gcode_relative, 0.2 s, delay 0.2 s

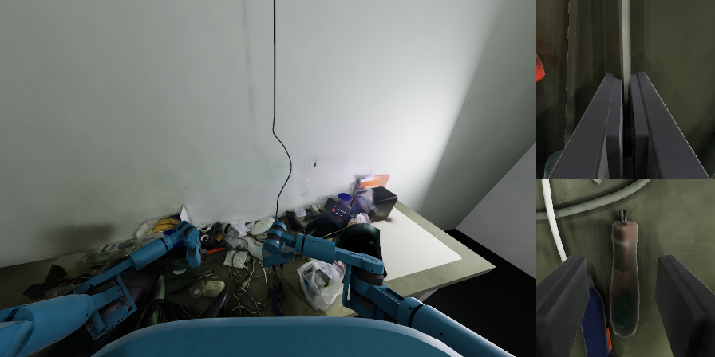R 454 -27 102, 3 1 -100, 19 -98 0, 33. L 530 413 21, -1 1 -100, -94 -35 0, 3. Base. Camera 54 -2 867, 85 1 -53, 0 -100 -3

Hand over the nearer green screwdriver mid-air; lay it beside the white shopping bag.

T1 G91 G1 X0.0 Y0.0 Z0.0 A0.0 B0.0 C0.0 S33.2
T2 G91 G1 X-6.5 Y-16.1 Z29.5 A-1.9 B2.4 C3.0 S0.0
